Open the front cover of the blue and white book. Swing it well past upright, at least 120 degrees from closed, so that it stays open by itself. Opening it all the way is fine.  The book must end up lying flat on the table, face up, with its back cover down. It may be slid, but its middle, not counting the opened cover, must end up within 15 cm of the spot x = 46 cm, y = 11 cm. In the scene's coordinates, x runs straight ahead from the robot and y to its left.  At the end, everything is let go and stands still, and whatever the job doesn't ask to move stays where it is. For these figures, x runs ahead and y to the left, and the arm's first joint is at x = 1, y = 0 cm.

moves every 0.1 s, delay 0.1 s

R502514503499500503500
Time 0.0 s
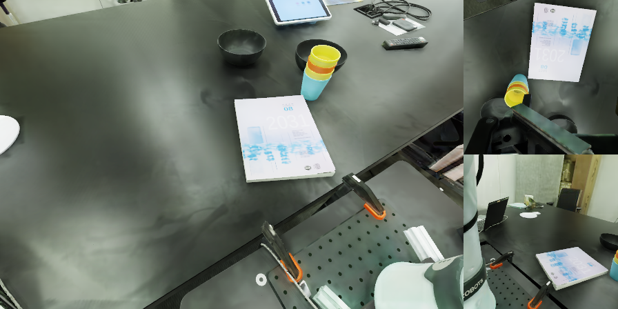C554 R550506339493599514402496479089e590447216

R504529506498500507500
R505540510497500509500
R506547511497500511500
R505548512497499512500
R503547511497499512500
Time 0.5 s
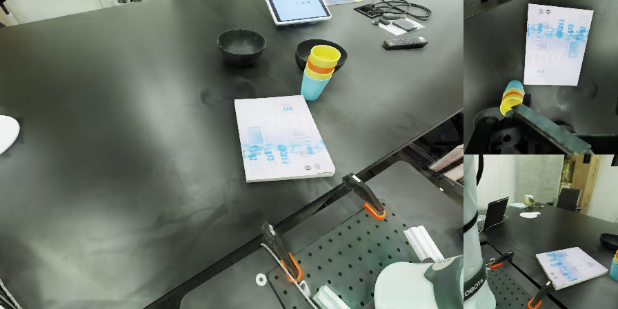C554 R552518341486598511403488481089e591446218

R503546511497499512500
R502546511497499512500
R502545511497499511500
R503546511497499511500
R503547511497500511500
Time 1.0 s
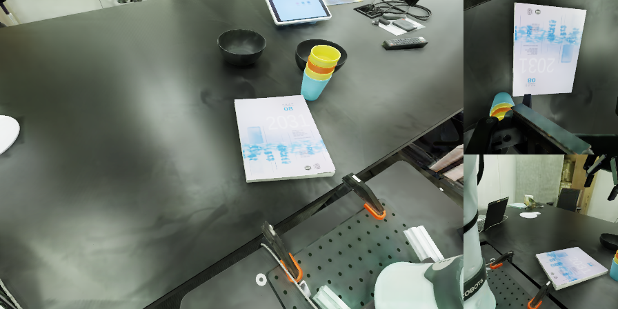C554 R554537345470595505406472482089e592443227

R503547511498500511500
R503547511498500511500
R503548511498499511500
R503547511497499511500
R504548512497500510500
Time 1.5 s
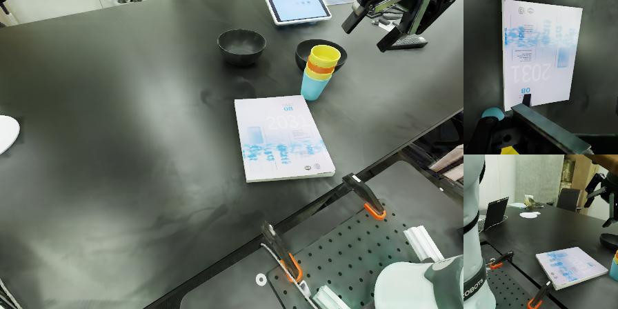C554 R555554347456590501411457485089e591440241

R505549512497500510500
R506549513498500509500
R507549515498499508500
R508550516498499508500
R507550516497499507500
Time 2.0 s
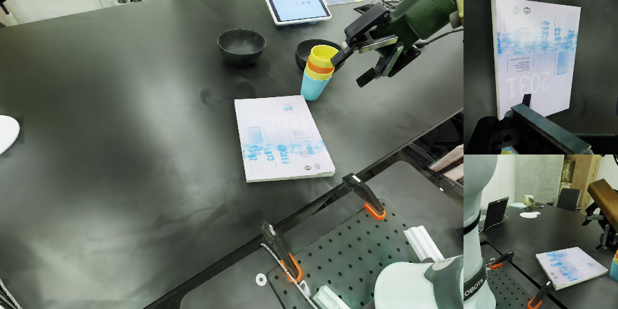C554 R556572348443582499419443488089e585439261

R506551514496498508500
R506551513496498508500
R506549512497498508500
R507538511498498506500
R506533510498498506500
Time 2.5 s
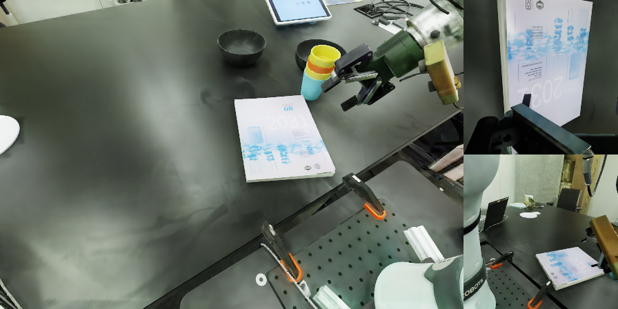C554 R556587349435576495424435491089e572444282

R503526509498498506500
R501522509499499507500
R501519508499499506500
R501516508500500506500
R501512508500500505500
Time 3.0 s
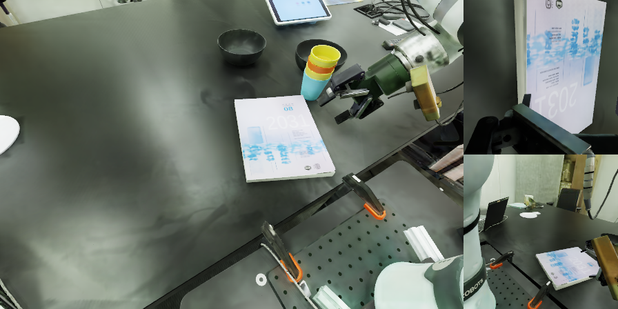C554 R558598350432572492428431493089e565452297

R500510507500500505500
R500508507501500505500
R499508507501500505500
R499507507501500505500
R500504506501500504500
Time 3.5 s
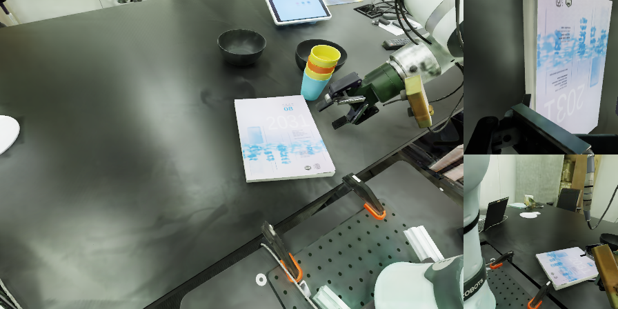C554 R558602350430570492430429493089e563456302

R500502506501500504500
R499499506501500503500
R499497507501500503500
R499497507501500503500
R499497506501500503500
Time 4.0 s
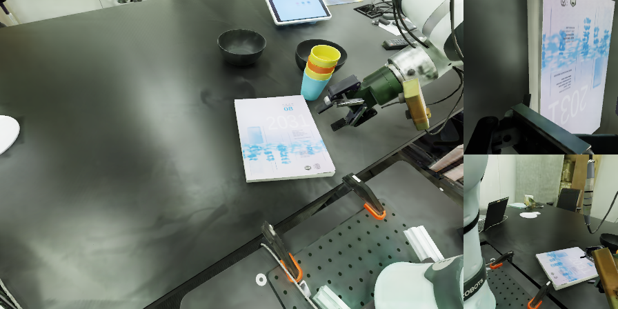C554 R558603351429570491431428493089e563457304

R500498505
R500499503
hold
hold
hold
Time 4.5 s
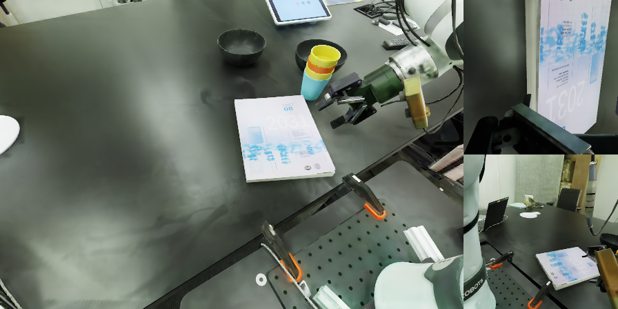C554 R558602352427568492432427493089e564458305

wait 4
R496509497
R491518495501501500500
R488522494
R489523493
R491517494
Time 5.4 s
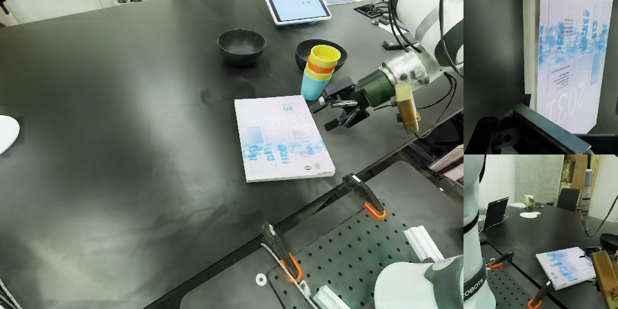C554 R554606351426567492434425493089e563460306

R492511496
R493506499
R493503499501500497500
R491502499501500497500
R489502498501500497500
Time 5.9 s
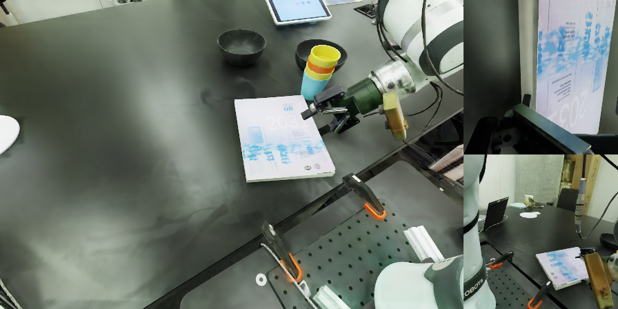C554 R550609351425566492434425493089e561462308

R483501497500500497500
R477501496500500497500
R473502494500500496500
R471503492500500496500
R471503489499500496500
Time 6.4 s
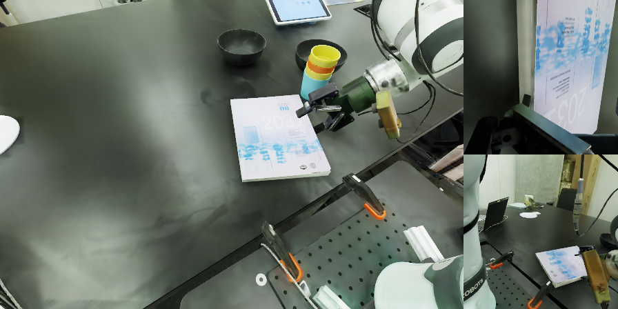C554 R545608352425566494435425492089e560461307

R473503487498500496500
R478503487498501496500
R500500500500500500500
R500500500
hold
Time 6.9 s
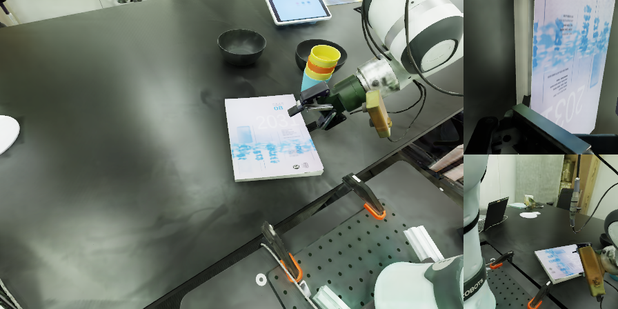C554 R542608353425566494435425491089e559460306

hold
R502501499
R502501499
R498499499498500498500
R495498498496499496500
R494494498496499495500
R493490498496499496500
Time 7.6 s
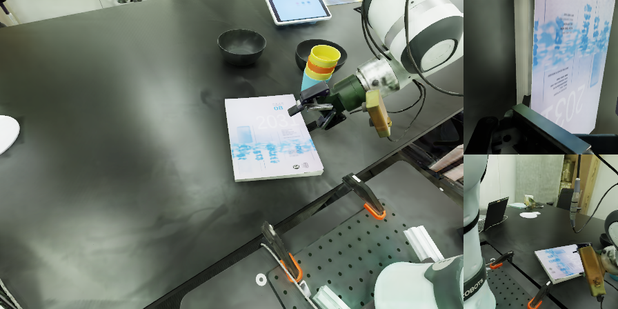C554 R542608353425566493435425491089e559460306

R493484498497500496500
R494478497498500496500
R497470497498501496489
R499464496499501497489
R498459495499501497478
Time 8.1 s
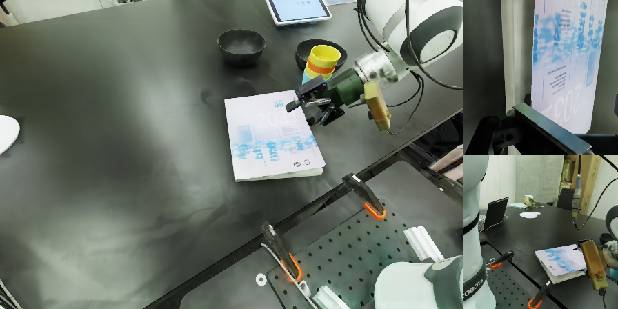C554 R540603354426566491434425491078e560457303

R497456493499502497487
R493455491499502497475
R489455489498502497485
R485456488498502497472
R483458488498502497481
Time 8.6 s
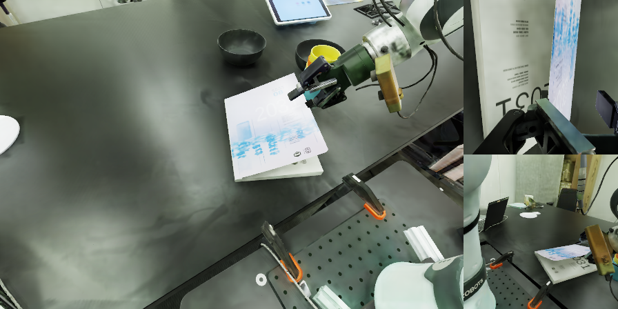C554 R538590355426567491434425491050e564450294

R487469488499502497486
R492480488499502498492
R497489488499502498500
R500495489498502497500
R501497490498502497500
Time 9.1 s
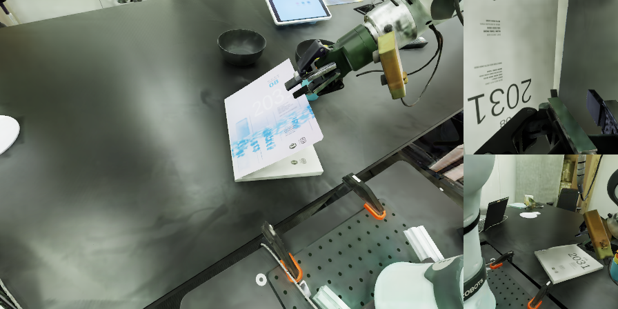C554 R535583354426566492434425491036e567446287

R501497491498501497500
R500496493
R499495496
R499496498
hold
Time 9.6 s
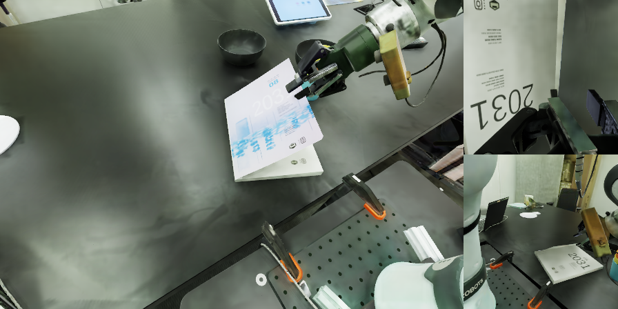C554 R535582352427568491432427493036e568444284

hold
R501502501
R501502501
R501502501
R501502501
R501502501
R501502501
R500502501
R500502501
R488490501501500497500
R475478501501500495500
